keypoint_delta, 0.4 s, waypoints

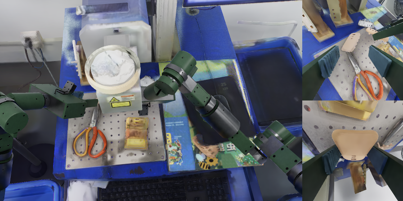R -52 788 448, -32 88 35, -94 -26 -20, 52. L -200 748 432, 52 72 45, 81 -24 -54, 59. Camera 839, 0 87 49, 100 0 0

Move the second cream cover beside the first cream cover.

R497522513514506497489500490 L500500500503499498496501503
